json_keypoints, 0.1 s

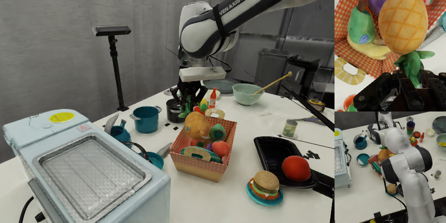R 719 -7 157, 1 2 -100, 59 80 2, 26. Camera 362 545 502, 56 -68 -47, -77 -64 1
{"arm": {"points": [718.6, -9.1, 277.0, 705.8, -25.7, 156.7, 732.9, 11.1, 157.4]}}

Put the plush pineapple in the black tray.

{"arm": {"points": [689.4, -27.1, 336.8, 683.1, -35.3, 216.8, 694.1, -18.2, 216.8]}}
